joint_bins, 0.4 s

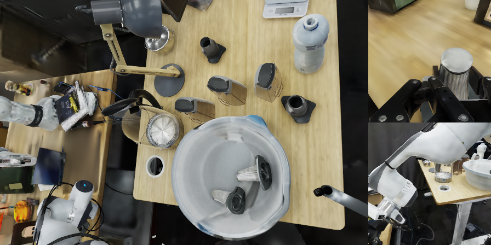R joints 32 69 12 -70 78 129 49, 498 636 -18, -27 87 -42, 96 29 -1, 44. Camera 295 -407 869, 36 30 -88, -39 -82 -43

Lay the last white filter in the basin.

128 128 128 128 128 128 127 76
